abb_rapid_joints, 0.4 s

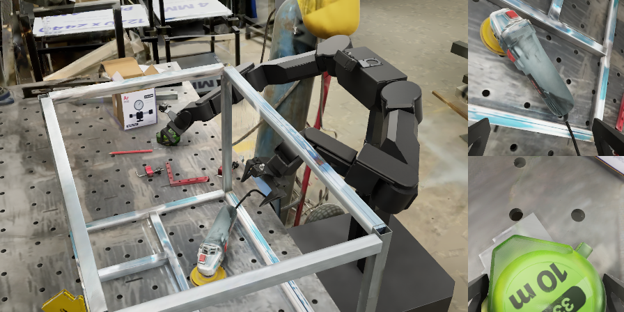R joints -64 31 71 -63 -87 -72 33, 622 -372 28, 45 -43 -79, -69 -72 0, 99. L joints 75 -53 -63 105 104 67 -47, 529 293 217, 60 -15 -78, 28 -88 39, 89. Camera 996 1425 1175, -28 -78 -56, -94 34 0
T_ROB_R: MoveAbsJ [-64.2,31.3,71.3,-62.6,-86.9,-71.8,32.6], vmax, fine, tool0;
T_ROB_R: g_MoveTo 98.6;
T_ROB_L: MoveAbsJ [74.8,-53.5,-62.7,105.1,104.3,66.6,-46.8], vmax, fine, tool0;
T_ROB_L: g_MoveTo 89.1;

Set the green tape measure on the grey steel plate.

T_ROB_R: MoveAbsJ [-68.2,33.1,74.3,-67.2,-86.6,-75.6,37.3], vmax, fine, tool0;
T_ROB_R: g_MoveTo 100.0;
T_ROB_L: g_MoveTo 89.8;
